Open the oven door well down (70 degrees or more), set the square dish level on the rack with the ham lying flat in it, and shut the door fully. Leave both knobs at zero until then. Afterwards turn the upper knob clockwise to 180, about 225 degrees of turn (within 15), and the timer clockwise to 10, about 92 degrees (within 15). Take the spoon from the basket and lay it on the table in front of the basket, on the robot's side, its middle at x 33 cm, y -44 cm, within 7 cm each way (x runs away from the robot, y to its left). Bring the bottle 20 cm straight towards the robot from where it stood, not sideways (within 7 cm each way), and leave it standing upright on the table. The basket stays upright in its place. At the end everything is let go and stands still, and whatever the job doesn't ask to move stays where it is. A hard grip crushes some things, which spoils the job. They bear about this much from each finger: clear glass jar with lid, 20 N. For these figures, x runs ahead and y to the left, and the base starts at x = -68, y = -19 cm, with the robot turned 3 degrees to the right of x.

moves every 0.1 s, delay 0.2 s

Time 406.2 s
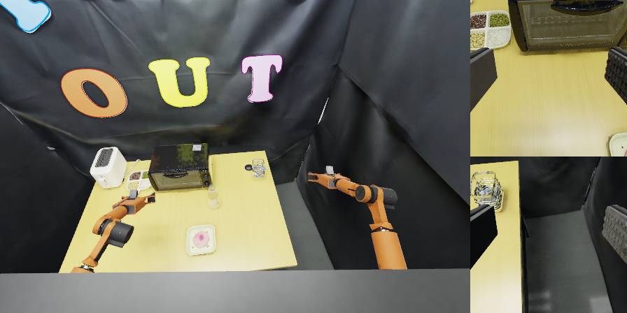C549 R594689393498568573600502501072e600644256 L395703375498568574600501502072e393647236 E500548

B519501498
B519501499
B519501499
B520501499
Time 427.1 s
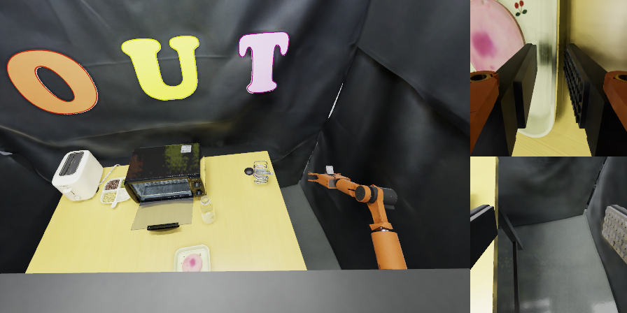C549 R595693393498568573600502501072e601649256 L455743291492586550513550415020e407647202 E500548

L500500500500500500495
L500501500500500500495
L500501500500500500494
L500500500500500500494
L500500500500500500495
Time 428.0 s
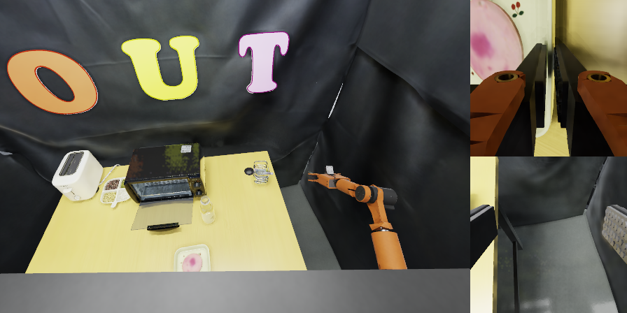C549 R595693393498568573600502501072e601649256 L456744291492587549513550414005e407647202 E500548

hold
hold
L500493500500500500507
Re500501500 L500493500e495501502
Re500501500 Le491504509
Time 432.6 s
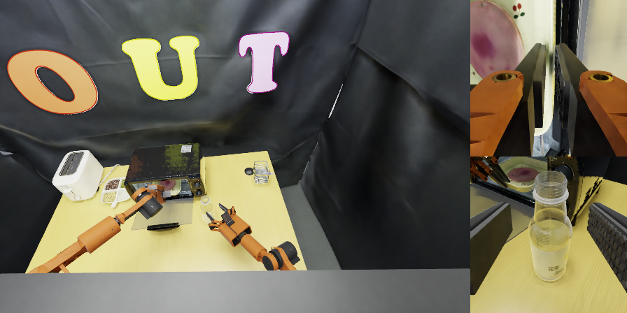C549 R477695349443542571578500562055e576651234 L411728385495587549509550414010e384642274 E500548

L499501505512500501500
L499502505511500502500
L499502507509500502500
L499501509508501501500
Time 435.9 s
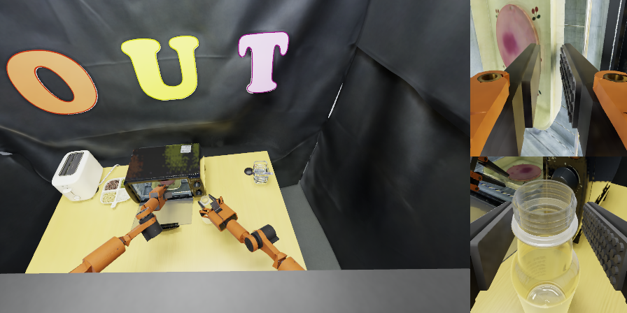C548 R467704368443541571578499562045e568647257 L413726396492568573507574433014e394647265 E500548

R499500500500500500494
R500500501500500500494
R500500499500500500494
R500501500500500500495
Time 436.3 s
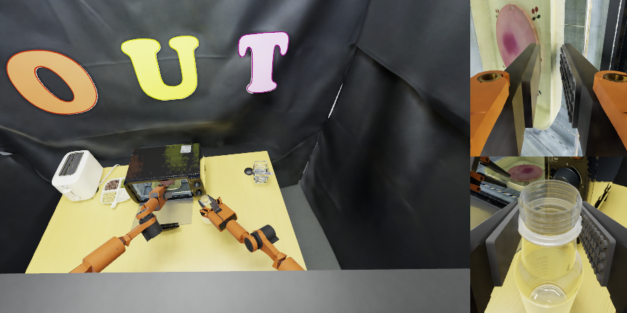C548 R467704367443541571578500562037e568647257 L413726396492568573507574433014e394647265 E500548

hold
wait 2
R500492499
R501484499
R513483492500499500500
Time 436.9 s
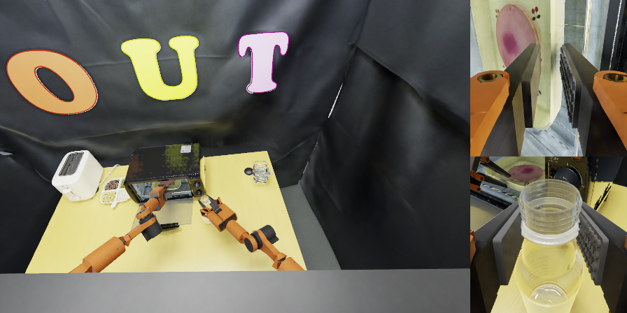C548 R467703367443542571578500563033e569648256 L413726396492568573507574433014e394647265 E500548

R525484484
R534489478500498499500
R538492476499497499500
R539492475499497500500
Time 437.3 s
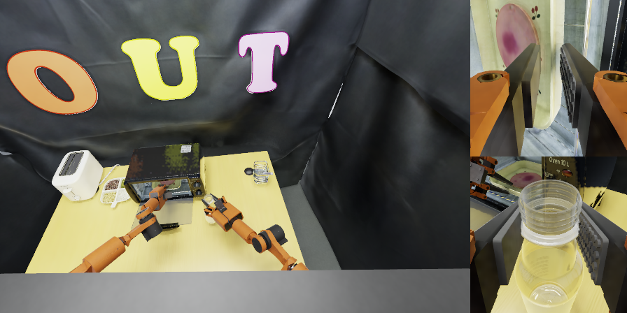C549 R471695361442541571577500563033e573650248 L410727394492568573507574433014e391647263 E500548

R539492475
R540492476500498499500
R538492475500497499500
R539492475500497500500
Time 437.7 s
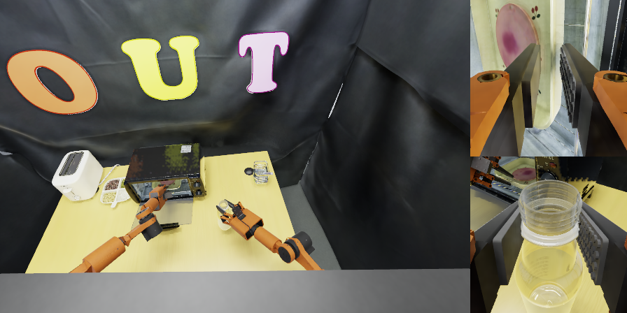C549 R488690351440542568575500566033e592652239 L410727394492568573507574433014e391647263 E500548

R539492475
R539492476500498500500
R539491476500497500500e551486489
R523496486
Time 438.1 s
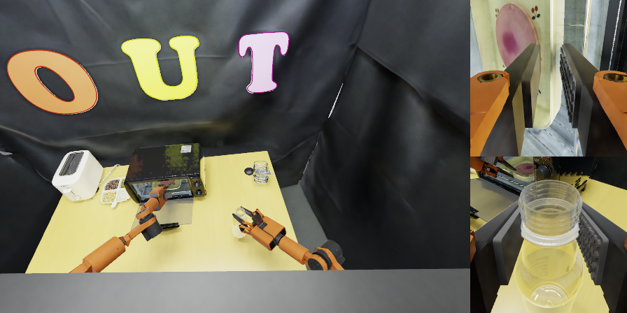C549 R504686340437541566572500569033e611650232 L410727394492568573507574433014e391647263 E500548

R506500497
hold
hold
hold
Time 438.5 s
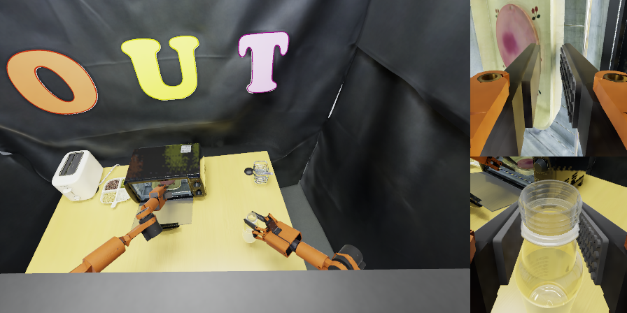C548 R515684338436542565571499571033e625647231 L413726396492568573507574433014e393647264 E500548

L501489487
L503478474
L511483462503495494500
L519489455507490488500
L526495450510486484500
L531501447511484481500
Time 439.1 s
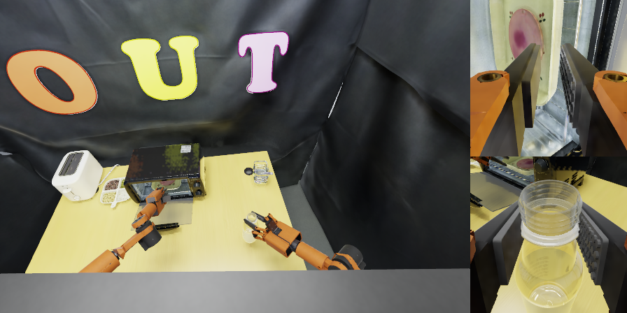C548 R515684338436542565571499571033e625647231 L417718384492565576516576437014e395649250 E500548

L534503446511484480500e557496432
L534503446512483480500e545490443
L532507449511486482500
L533512449511488482500
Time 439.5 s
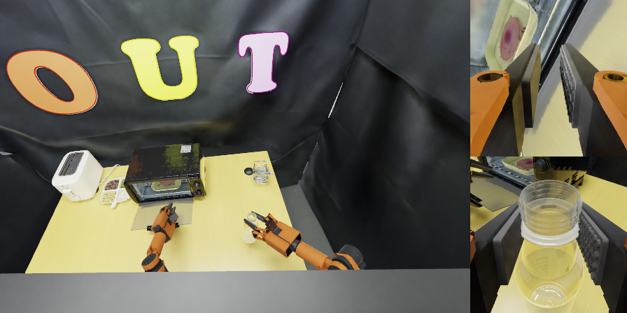C548 R515684338436542565571499571033e625647231 L430717363490553584553574460014e414651223 E500548

L531519454512491483500e477502494
L529526458511495484500e475505509
L519532475509498490500
L511536492507499494500
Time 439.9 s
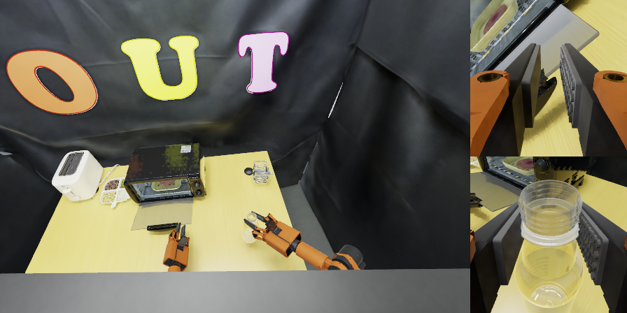C548 R515684338436542565571499571033e625647231 L443724342488542590578560483014e415650215 E500548

L504530511505500498500
L499525523503501501500
L498514530
L497504535
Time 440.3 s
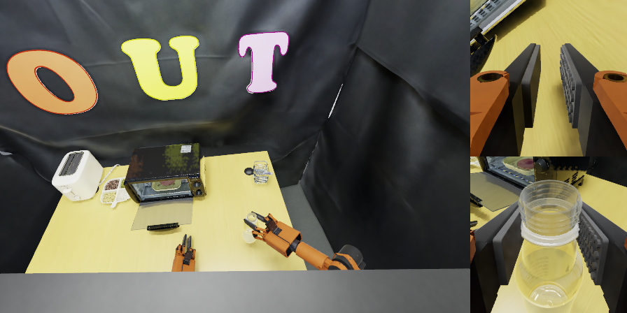C548 R515684337436542565571499571033e625647231 L447739340490535593583554489014e414652230 E500548

L498488530
L498476525
L497470519503500500500e485502495
L497467515506500500500e486501497
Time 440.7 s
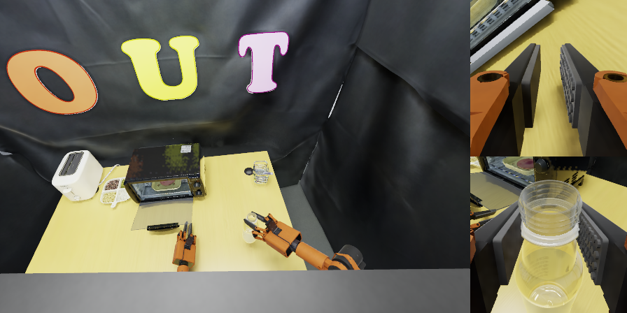C548 R515684337436542565571499571033e625647231 L446736354490533594583555489014e415652241 E500548

L497466519506500500500
L497468522505500501500
L498472526505499501500
L497475530506499501500
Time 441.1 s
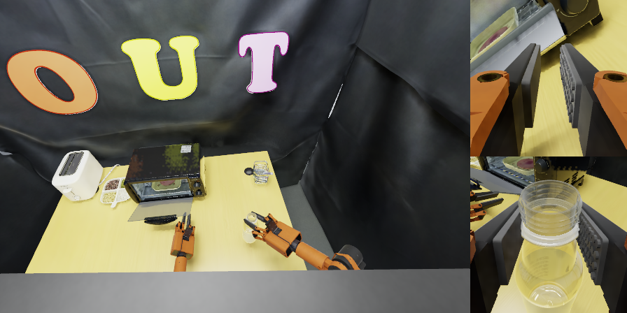C548 R515684337436542565571499571033e625647231 L445724361490528596583555492014e411652239 E500548

L496478534506500500500e495499528
L496482535505500500500e495497532
L497489529504500501500
L498493523504500501500
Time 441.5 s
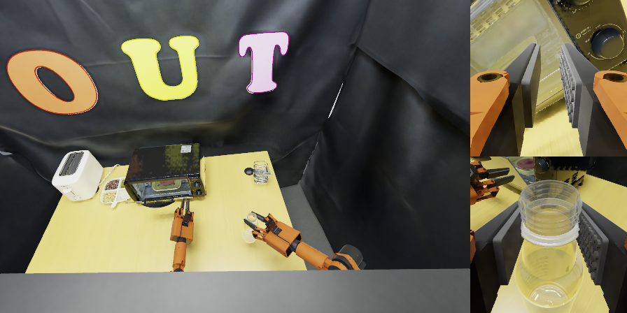C548 R515684337436542564571499571033e625647231 L443714374489520597582557498014e410652247 E500548

L499495520503500500500
L498496520503500500500
L499497511
L500498504
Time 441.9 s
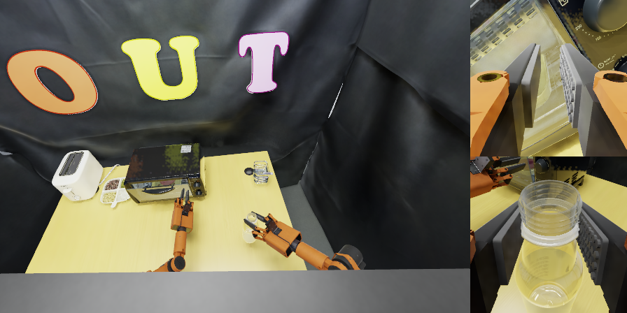C548 R515684337436542564571499571033e625647231 L442710384489514598582557501014e410650257 E500548

hold
hold
L500501502
L500501504
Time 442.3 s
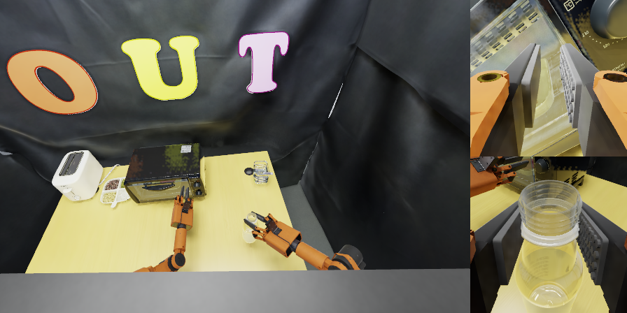C548 R515684337436542564571499571033e625647231 L442710386489513599582558501014e411650260 E500548

L500500504
L500500503
L500500503
L500500504
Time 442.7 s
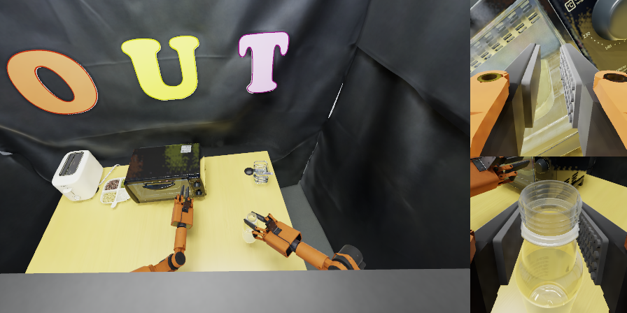C548 R515684337436542564571499571033e625647231 L441710387489513599582558502014e411649261 E500548

L500500505
L500500503
L500500503
L500500505
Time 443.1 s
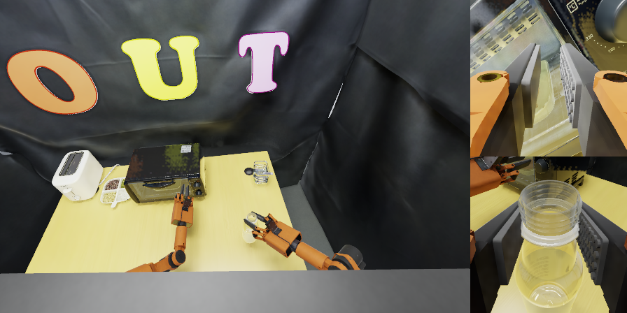C548 R515684337436542564571499571033e625647231 L441710389489513599582558502014e412649262 E500548

L499501505
L500500500
L500500500
L499502501
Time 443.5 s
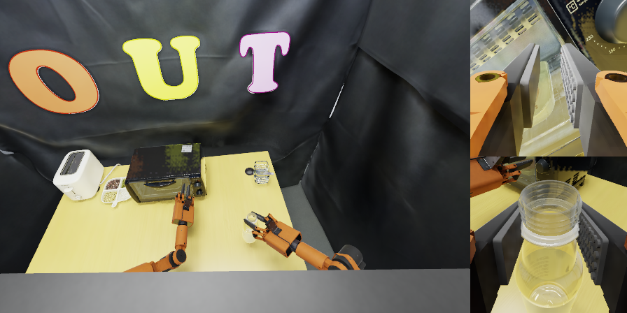C549 R512684336436542565571499570033e622647229 L440710388489513599582558501015e409649262 E500548

hold
hold
hold
L506496490502499496539
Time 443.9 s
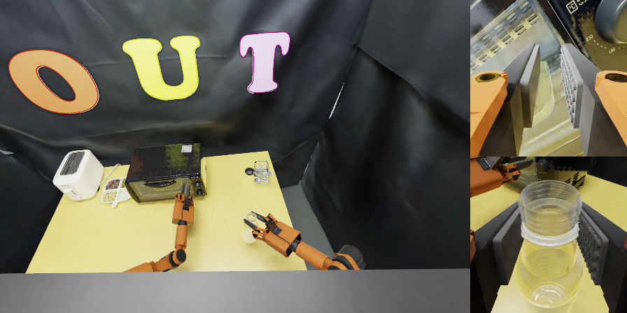C549 R512684336436542565571499570033e622647229 L439710388490513599582558501015e409649261 E500548

L513492480504499492539
L517486487506499488528
L521481496507499484510
L522477502507500484500
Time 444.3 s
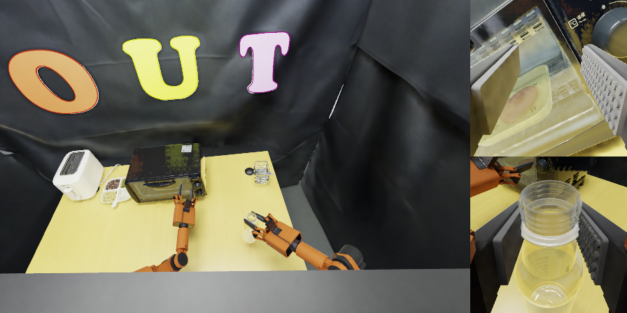C549 R512684336436542565571499570033e622647229 L442707384489510599586550505048e410649259 E500548

L522477504507500484500
L516483510506499488500
L510488515504499492500
L505493510502500496500e502496514
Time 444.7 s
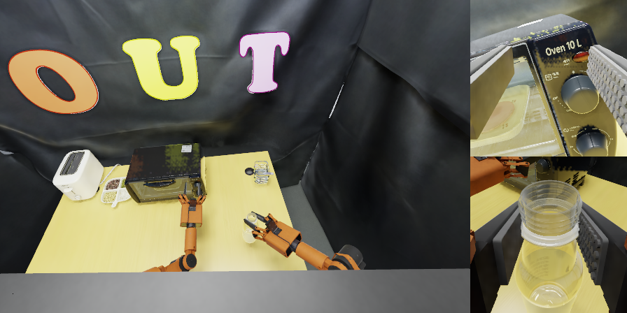C549 R512684336436542565571499570033e622647229 L451698384489502599596527510052e415649260 E500548

L501498503e497499506
L500500501
hold
hold
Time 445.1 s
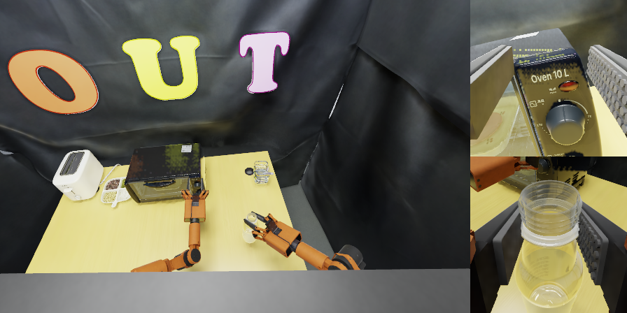C549 R512684336436542565571499570033e622647229 L453695388489499599597521511052e417648265 E500548

hold
R500508500e500508500 L501507500e500508500
R500515500e499515500 L500514500e500515500
R501518500e499518500 L500518500e500518500
R500517500e500518500 L500518500e500518500
R500518500e500518500 L500518500e500518500
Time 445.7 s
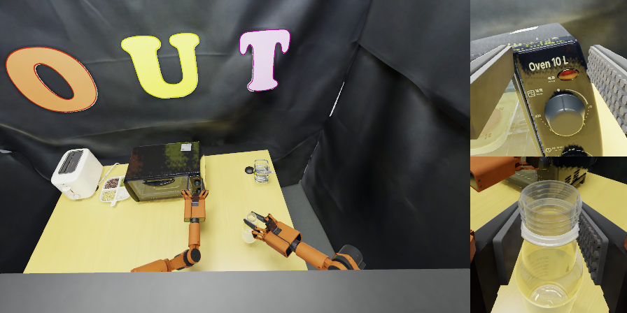C549 R515685333436542564571500571033e626647227 L455695385488499599597521512052e420648262 E500548

R500518500e500518500 L501518500e500517500
R500518500e500518500 L501518500e500517500
R501512500e500511500 L500512500e500511500
R501506500e500505500 L500506500e500505500
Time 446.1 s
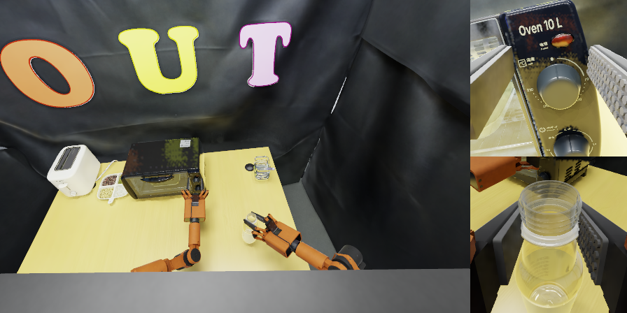C549 R514684334436542564571500570033e624646228 L455695387489499599597521511052e419647264 E500548

R500503500e499503500 L501502500e499503500
R500502500e499504500 L501502500e499505499
R500503500e500505500 L500503500e498506499
R500504500e500504500 L500504500e499504500
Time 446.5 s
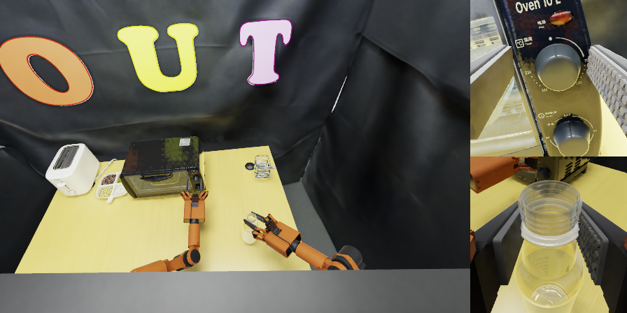C549 R516686330435542564570500571033e627649225 L455697381487499599597522512052e422649258 E500548

R500503500e500504500 L500503501e499504500
R500503500e500505500 L501503500e499505499
R500503500e500504500 L501503500e500504500
R500503500e500503500 L501503500e499503500
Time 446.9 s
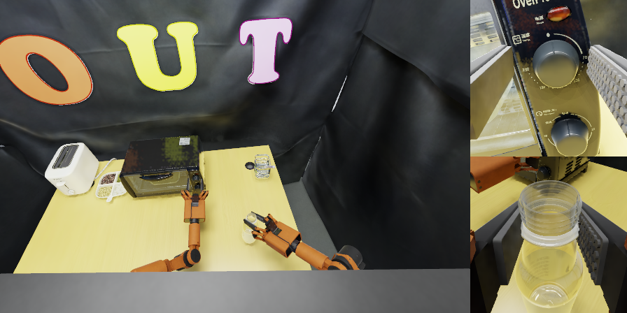C549 R515686330435542564570500571033e627649225 L455697381487499599597521512052e422649258 E500548

R500503500e500504500 L500503500e499505500
R501503500e500505500 L500503500e497506499
R501504500e500504500 L501504500e499504500
R500503500e500504500 L501503500e499504499
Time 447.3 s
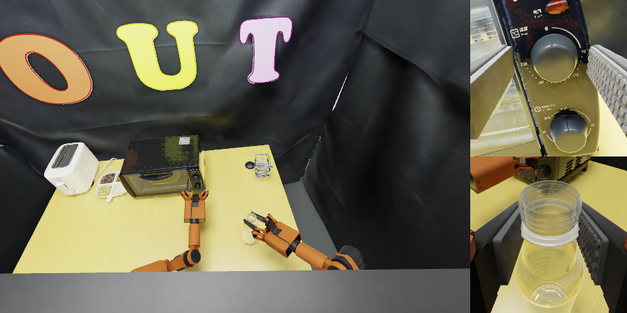C549 R514685335436542564571500571033e624647229 L454696387488499599597521511052e419648264 E500548

R500503500e500505500 L500502500e498505499
R500503500e500504500 L500504500e499504500
Re500502500 L500502501e500502500
Re500502500 Le498503499
